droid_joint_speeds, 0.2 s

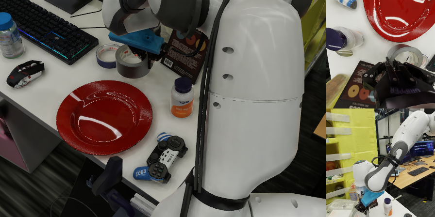R joints 34 36 14 -105 -11 140 43, 439 474 71, -1 0 -100, -18 98 0, 16. Camera -229 -17 875, 53 35 -77, 56 -83 1

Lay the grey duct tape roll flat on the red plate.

[0.07, -0.26, 0.04, -0.47, 0.00, 0.21, 0.17, 1.00]
